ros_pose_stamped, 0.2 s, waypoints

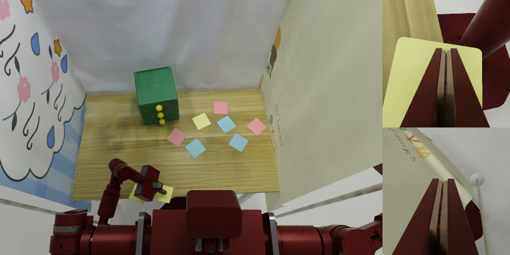R 264 -483 489, 29 1 -96, -65 -73 -21, 0. L 217 167 40, -25 -62 -74, -97 17 18, 0. Camera -1 53 1313, 40 -1 -92, 0 -100 1
right_pose: {position: {x: 0.2639, y: -0.4834, z: 0.4893}, orientation: {x: -0.920, y: 0.364, z: -0.132, w: 0.060}}
right_gripper: {position: 0.0000}
left_pose: {position: {x: 0.2169, y: 0.1665, z: 0.0397}, orientation: {x: 0.622, y: -0.695, z: 0.162, w: 0.322}}
left_gripper: {position: 0.0000}

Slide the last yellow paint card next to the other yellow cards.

right_pose: {position: {x: 0.2639, y: -0.4834, z: 0.4895}, orientation: {x: -0.920, y: 0.364, z: -0.132, w: 0.060}}
left_pose: {position: {x: 0.2170, y: 0.1662, z: 0.0443}, orientation: {x: 0.618, y: -0.697, z: 0.169, w: 0.321}}
